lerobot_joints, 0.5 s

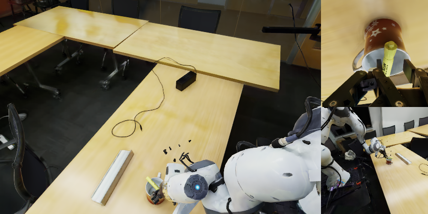R joints 46 51 -34 -124 -17 187 71, 612 87 117, 42 -23 -87, 49 87 0, 39. Camera 488 425 976, 21 -68 -70, -96 -28 -2
{"j1.pos": 45.5, "j2.pos": 51.3, "j3.pos": -33.7, "j4.pos": -123.9, "j5.pos": -16.6, "j6.pos": 187.2, "j7.pos": 70.8, "grip.pos": 45}

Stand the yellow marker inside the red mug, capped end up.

{"j1.pos": 58.4, "j2.pos": 63.3, "j3.pos": -43.1, "j4.pos": -124.6, "j5.pos": -8.9, "j6.pos": 194.8, "j7.pos": 77.2, "grip.pos": 45}
